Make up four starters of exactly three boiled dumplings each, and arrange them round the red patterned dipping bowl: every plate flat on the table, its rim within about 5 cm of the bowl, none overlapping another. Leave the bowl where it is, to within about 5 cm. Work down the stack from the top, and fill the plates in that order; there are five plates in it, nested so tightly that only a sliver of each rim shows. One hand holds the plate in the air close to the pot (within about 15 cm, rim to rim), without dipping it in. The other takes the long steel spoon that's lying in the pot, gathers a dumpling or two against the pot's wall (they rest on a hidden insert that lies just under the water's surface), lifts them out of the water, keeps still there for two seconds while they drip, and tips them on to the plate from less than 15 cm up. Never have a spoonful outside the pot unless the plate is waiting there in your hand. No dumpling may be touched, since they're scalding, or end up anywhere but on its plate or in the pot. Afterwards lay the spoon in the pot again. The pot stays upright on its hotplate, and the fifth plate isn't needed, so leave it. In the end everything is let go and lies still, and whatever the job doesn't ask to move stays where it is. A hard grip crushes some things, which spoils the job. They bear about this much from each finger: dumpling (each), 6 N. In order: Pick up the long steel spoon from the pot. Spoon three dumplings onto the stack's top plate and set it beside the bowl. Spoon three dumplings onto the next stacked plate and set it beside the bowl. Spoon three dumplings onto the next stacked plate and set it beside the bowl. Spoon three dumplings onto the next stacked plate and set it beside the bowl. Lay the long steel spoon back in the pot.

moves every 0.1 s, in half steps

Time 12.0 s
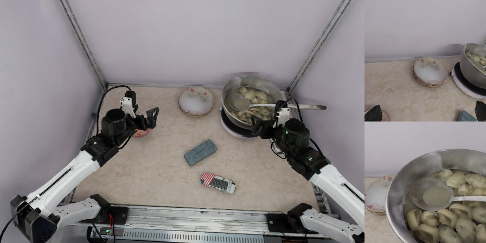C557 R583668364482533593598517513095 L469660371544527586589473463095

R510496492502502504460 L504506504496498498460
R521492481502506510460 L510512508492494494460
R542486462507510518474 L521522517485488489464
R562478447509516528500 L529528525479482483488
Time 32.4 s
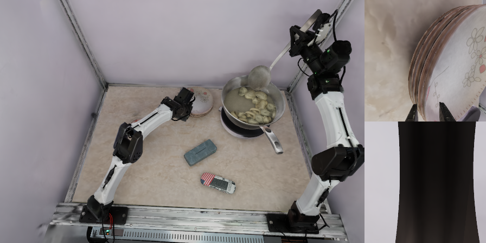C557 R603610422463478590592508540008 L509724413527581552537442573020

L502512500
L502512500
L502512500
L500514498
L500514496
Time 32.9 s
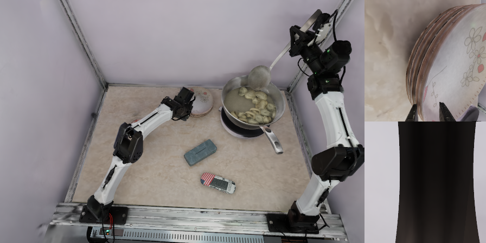C557 R603610422463478590592508540008 L509724413527581552537441572020

L498514496
L498510496
L500508496
L500506496
L500506496
L498506498
L498506498
L498504498
L500504498
L500504498
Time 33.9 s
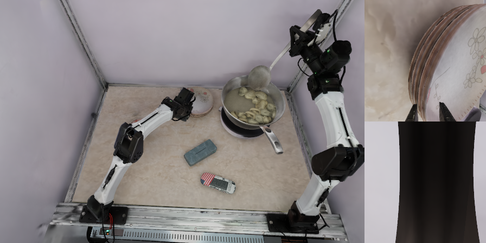C557 R603610422463478590592508540008 L509725413527582551537442573020

L500504498
hold
hold
hold
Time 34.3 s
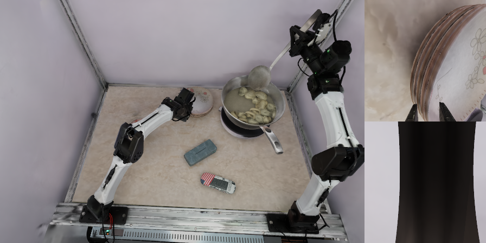C557 R603610422463478590592508540008 L509725413526582551537443573020

L500498500500500500481
L500498500500500500481
L500498500500500500490
hold
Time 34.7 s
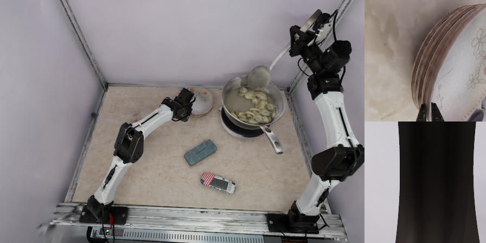C557 R603610422463478590592508540008 L509725413526582551538443573003

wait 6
L502490504502500498498
L504482508504500496498
L513464519510500492498
L521446529515500487498
L524422539521500483498
L528398547527500479498
L522368549533500474498
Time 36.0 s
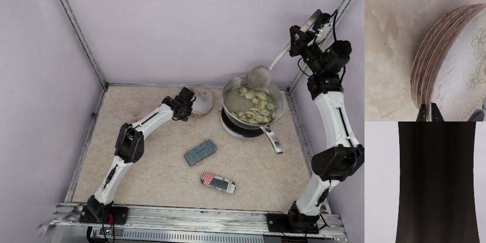C557 R603610422463478590592508540008 L509725413526583550538444573003

L518340551539500470498
L516346547537500472498
L516350545537500472498
L520350543537500472498
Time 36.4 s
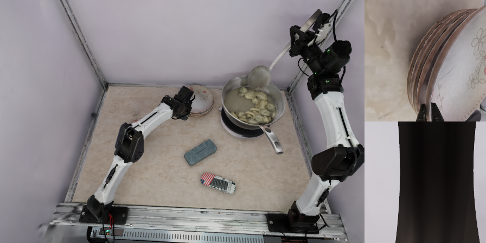C557 R603610422463478590592508540008 L508724414526582551537443573003

L522350541537500472498
L522350541537500472498
L522350541537500472498
L522354541537500472498
L524362537535500474498
L503366532531504477498
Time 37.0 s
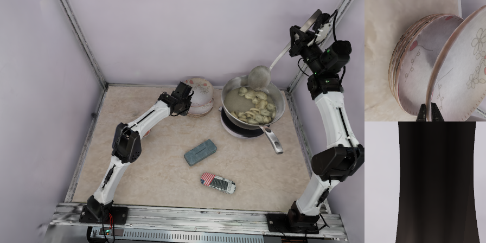C557 R603610422463478590592508540008 L509712417530576557533435569003

L481382523527506483498
L449424518518510491498
L423470516508510500498
L429514513500512504498
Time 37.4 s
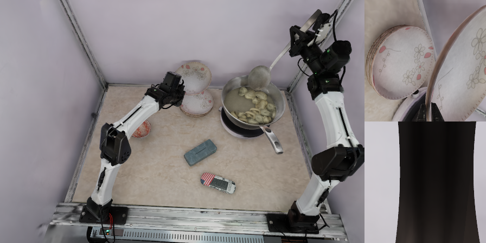C557 R603610422463478590592508540008 L500693420537567565529426560003

L430544511494514508498
L434558507492518508498
L440554501492522508498
L438540501496524506498
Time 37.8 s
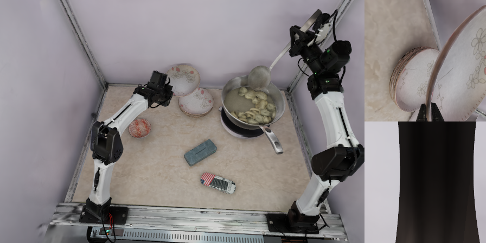C557 R603610422463478590592508540008 L486699422535572560534430563003

L434524505498524504498
L436518505500522504498
L434520505498524504498
L434532499496524506498
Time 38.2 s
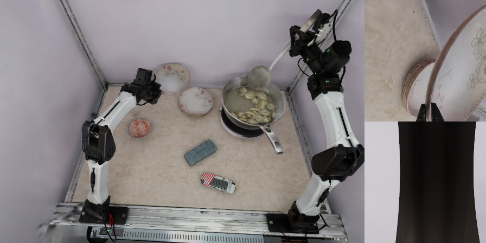C557 R603610422463478590592508540008 L472697424536571560539430560003

L440540493492526506498
L435550489488526507498
L433552487486526507498
L437552485484526505498
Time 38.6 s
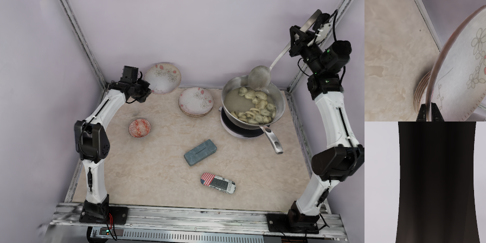C557 R603610422463478590592508540008 L459698426537573558545432557003

L435552483484526505498
L435550485484528503498
L443546487484528503498
L444550491486528501498
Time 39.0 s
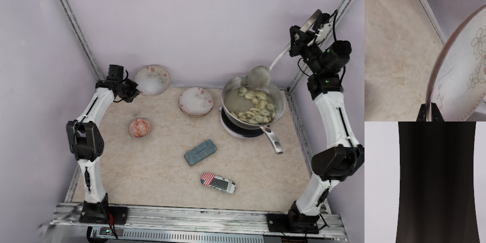C557 R603610422463478590592508540008 L444698426536576555552435556003

L446564494484528499498
L470580491482526497498
L485610489476524495498
L501632486476522495498
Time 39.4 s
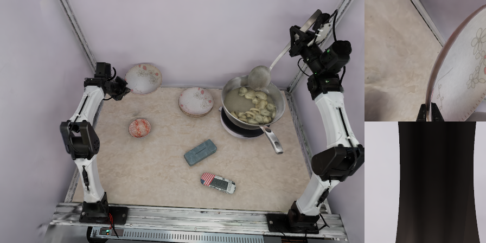C557 R603610422463478590592508540008 L433698428535576555557436552003

L517650485476520491498
L527662483475518489498
L531646485477516487498
L530644489481514487498
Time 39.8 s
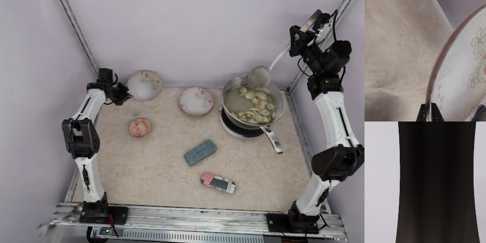C557 R603610422463478590592508540008 L433708427536579550560439552003

L530634491483512487498
L530624491485512487498
L529622487483510487498
L529618483481510487498
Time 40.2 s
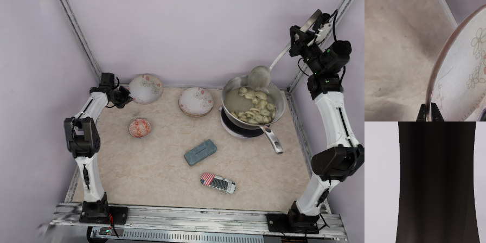C557 R603610422463478590592508540008 L433715427536578551560439551003

L529618477479510487498
L529612477477510487498
L529610473477510487498
L529608469475510487498
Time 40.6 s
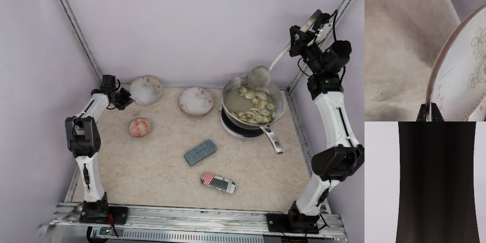C557 R603610422463478590592508540008 L433718427536578550560439552003

L528606465473510487498
L528604465473510487498
L528604465473510487498
L528606463471510487498
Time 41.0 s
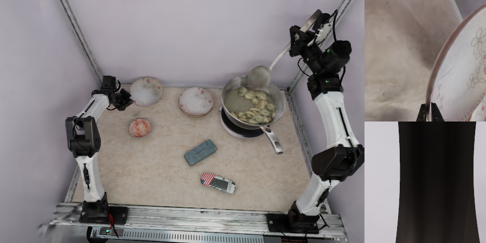C557 R603610422463478590592508540008 L433719427536579550560439552003

L528604463473510487498
L528602463473510487498
L528598463473510487498
L529594467475510487498
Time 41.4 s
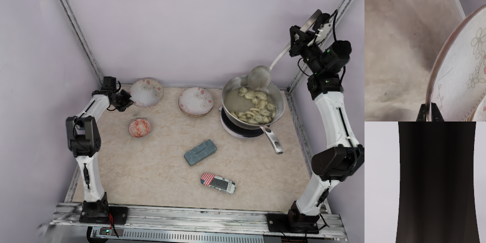C557 R603610422463478590592508540008 L433721426536579549560440553003

L529594467475510487498
L529594467475510487498
L527588467475510487498
L521568473482508491498
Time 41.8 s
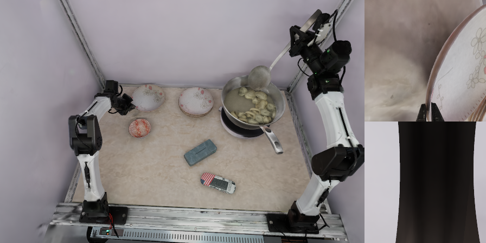C557 R603610422463478590592508540008 L434730424540582542559442556003

L513534483490504492498
L510502492498502496498
L506494496
L502494498
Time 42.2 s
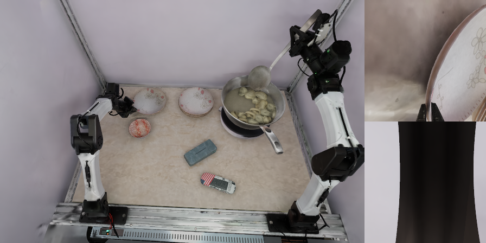C557 R603610422463478590592508539008 L435733423542582539559442557003

L502496498
L502494498
L502496498
L502496498
L500496498
L500496498
L500496498
L500496498
L500496498
L500496498498500500522
L500496498498500500522
L498498498498500500519
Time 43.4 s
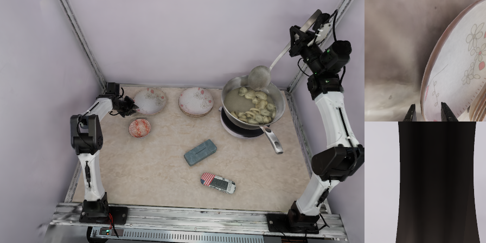C557 R603610422463478590592508539008 L437731423545580540558440555023

L490506496
L488510497496496504500
L486510497496496504500
L488510499496496504500
L488510497496496504500
L492514498496498504500
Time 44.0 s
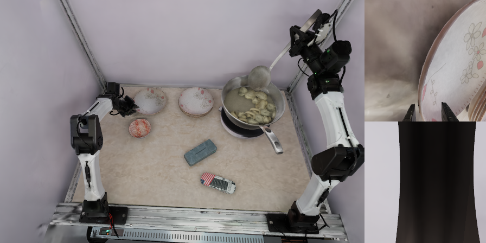C557 R603610422463478590592508539008 L437731423544580540558440555024

L496516500
L500520502
L502524504
L502528506
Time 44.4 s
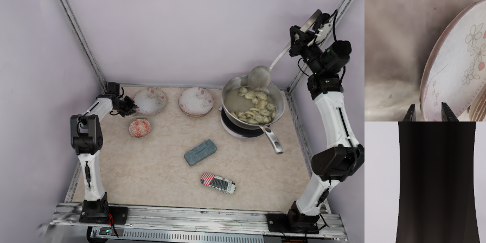C557 R603610422463478590592508539008 L437731423543581540558441556024

L502530508
L502534508
L502534508
L502534508
L502534508
L502534508
L502534508
L502532508
L502530506
L502518502
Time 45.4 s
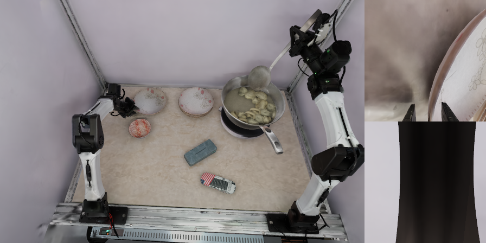C557 R603610422463478590592508539008 L436736423543582538558443557024

L504504504
L502494504
L502494502
L500496500
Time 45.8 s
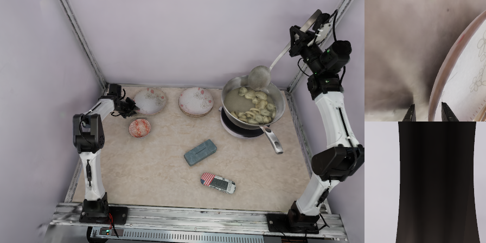C557 R603610422463478590592508539008 L437736424543582539559442557024

hold
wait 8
L500496500500500500476
L500498500500500500476
L500498500500500500488
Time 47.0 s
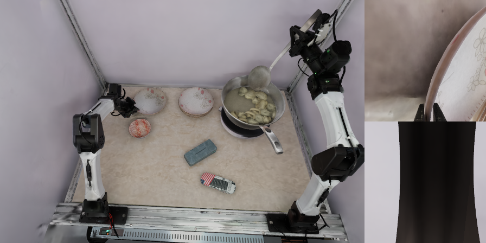C557 R603610422463478590592508539008 L437736424544581540558441556007

L498502496498498502494
L498502496498498502494
L498502496498498502494
R486504497498496496493 L498502496
R470508493494490492493 L500502494
R443516487489480486493 L500502496
R419522480487472481493 L498502496
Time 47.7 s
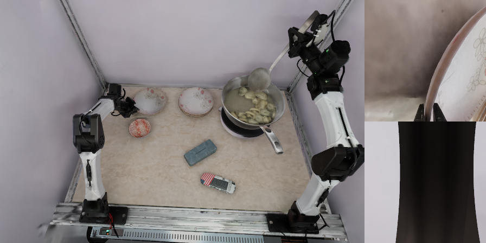C557 R601613422461482590591508541008 L437736424544581540558441556007

R415514476489472480493 L498502496
R407512470491468478493 L500500496
R408518468489468476493 L498500496
R425520473491474478493 L498502496
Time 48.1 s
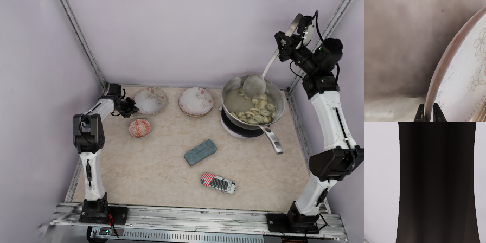C557 R589614418447490584585502553008 L437736424544581540558441556007

R435540477491478482493 L498494500500500500494
R445560480491484486493 L498488506504500500494
R457572482494488490493 L499464512506500500494
R463562474500492494493 L499442518510500500494
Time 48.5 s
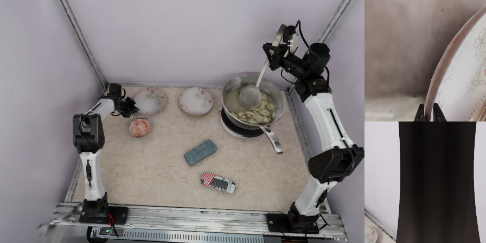C557 R582627417441501581581503559008 L437735424543581540558442556007

R470524467510494498493 L499412518510500500494
R472508465512496497493 L499384518510502500494
R475512479508496498493 L499386520512502497494
R477524487 L514380507514506497495
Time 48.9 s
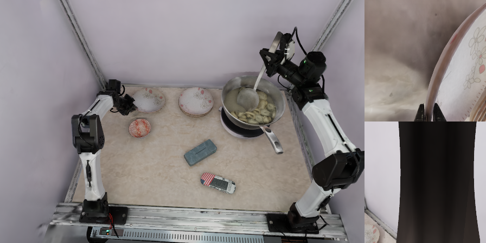C557 R579628412440496580580499560008 L436730423539585537560447560006

R480534493 L532372499516512493495
R488538503492494502493 L560366489522520489495
R497544516486490507493 L579364484525526487495
R503548524482486509493 L591372484529528485495
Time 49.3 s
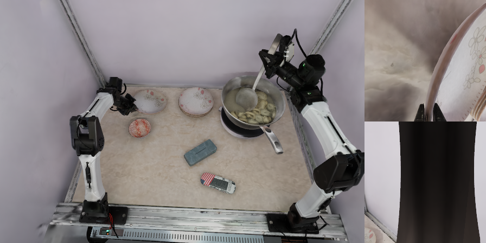C557 R578628411439493579579498561008 L440723417538587532563450560006

R510552538477482513493 L595390476527530485495
R518558549473478517493 L593410466521530485495
R523562559467476520493 L590422464519532485495
R523568561465476522493 L592424462519532483495
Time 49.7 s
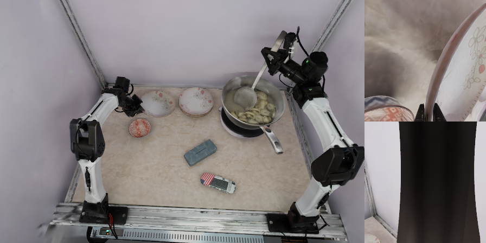C557 R582629416434492575575507566008 L451717408541587528569451553006

R521574561461476524493 L594418464519532483495
R519578559459476524493 L595414466521532481495
R519586559457478524493 L597412466521532481495
R519594557455480524493 L596414462521530479495
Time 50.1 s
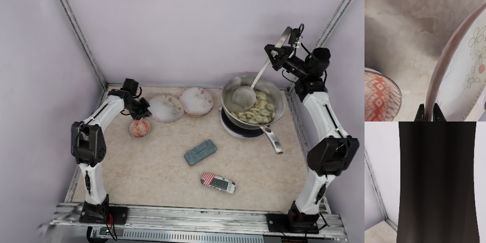C557 R587631423431490571569520570008 L462714400543587523575451545006

R519600557453482524493 L596418460517530479495
R518604549453486524493 L596420458517530479495
R520610543453490524493 L596422458515530479495
R522612537453494522493 L596422458515530477495
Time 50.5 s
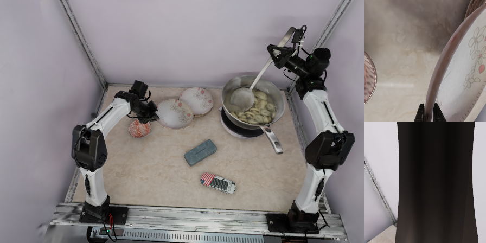C557 R592636428430490571564535568008 L473710391545587518579451537006

R519604517461502518493 L596422456515530477495
R518594501467510514493 L596422454513530477495
R517586485472516509493 L596424454513530477495
R507574470476518503493 L598424451511528477495
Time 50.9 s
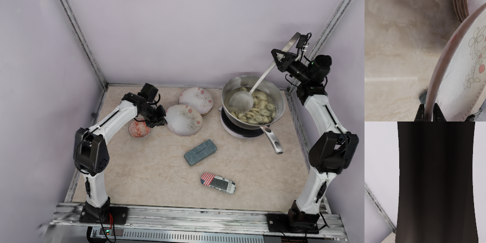C557 R598640427439489578567545559008 L483707381547588512583452528006

R496570462476518501493 L600420453511528475495
R490572462474518501493 L594416460513526475495
R497580478468512507493 L587412470513522473495
R500590492465504514493 L579408482515518473495
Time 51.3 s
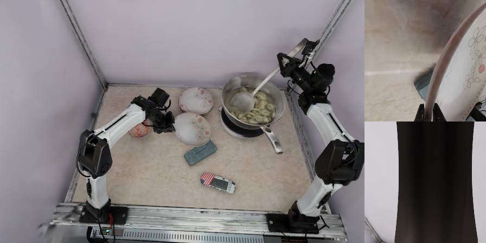C557 R603640421451487586575544549008 L493707371546589504586454520006

R513608517457496526493 L562412499515514471495
R528624533450490536493 L548418510515510471495
R522620533452488534493 L537426516515508473495
R524632539448484540493 L535428516513506473495
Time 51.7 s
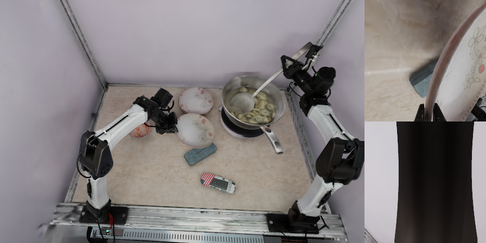C557 R610646424456488589572555542008 L495705369547588503587453518006

R520632537450480544493 L535428518515506473495
R505616528456480538493 L535428520515506471495
R513614527458482540493 L535432518515506473495
R523604525464484542493 L533444513511506475495
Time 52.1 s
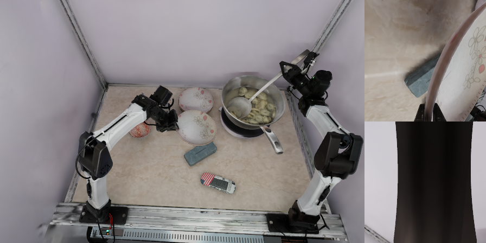C557 R614658429456494589560572535008 L497700371551586507585449516006

R513588517469484533493 L528460505507506480495
R511596518466484540493 L520482501501506486495
R507598514466484544493 L510498500498504494495
R511606516464482548493 L504508498
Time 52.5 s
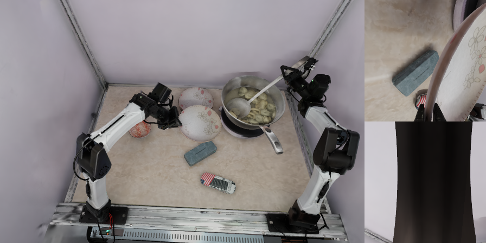C557 R619667432456496590548583527008 L500695371558581508580442512006

R513610517464484550493 L500510500
R511602516466484546493 L498512502
R511566514474484535493 L498512502
R511534512481486525493 L498512502
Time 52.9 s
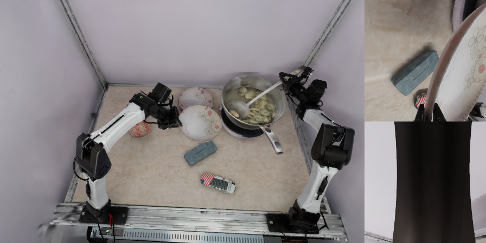C557 R623680435455500589532593516008 L500694371558581508580442512006

R513510513489488519493 L498512502
R511490512494490510493 L498512502
R512486509496494506493 L498512502
R510490508496494504493 L498512502
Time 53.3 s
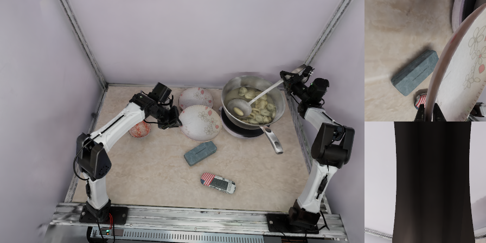C557 R624678436452498588529594518008 L501694372558581508580441512006

R510492508494496502493 L498512500
R510492508496496500493 L496510500
R510496508 L496506498
R510500506 L496502498
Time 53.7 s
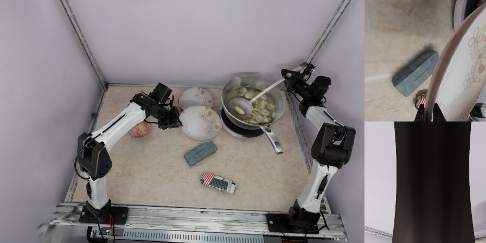C557 R624676436451498587529594518008 L501695372558581507581442512006

R508504506 L496502498
R508508506 L498502498
R506506506 L498502498
R506506504
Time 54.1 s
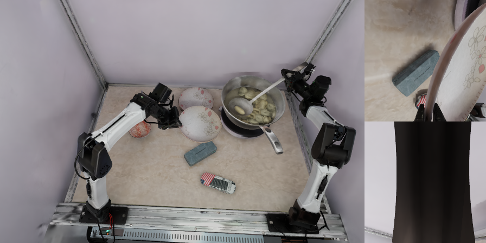C557 R624676436451499587529594518008 L500696372557582507581442513006

R508504504
R506506504
R506510504
R502512502
